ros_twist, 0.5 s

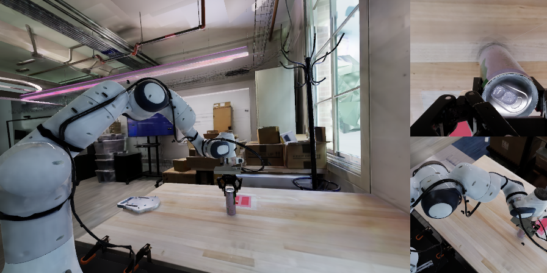R 593 -363 107, 1 0 -100, 0 100 0, 53. Camera -211 -494 473, 95 30 -4, 30 -95 -6

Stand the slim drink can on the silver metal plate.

twist: {linear: {x: 0.000, y: -0.001, z: 0.098}, angular: {x: 0.00, y: 0.00, z: 0.00}}
gripper: {position: 0.013}
